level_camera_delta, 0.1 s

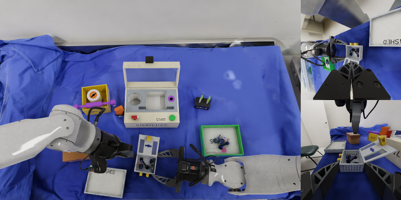R 22 803 74, -95 27 15, 16 0 99, 60. L -61 726 101, 59 79 -14, -79 61 10, 0. Camera 825, 0 93 37, 100 0 0

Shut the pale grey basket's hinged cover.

R500500500500500500459 L497513532501499494500
